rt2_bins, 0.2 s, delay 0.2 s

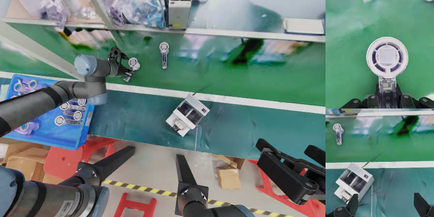R 379 -352 418, 47 1 -88, 1 -100 0, 88. L 679 168 20, 41 -16 -90, -37 -93 0, 26. Camera 387 -126 654, 13 8 -99, 15 -99 -7

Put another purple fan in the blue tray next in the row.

0 128 128 128 128 128 128 0 121 132 151 128 128 128 255
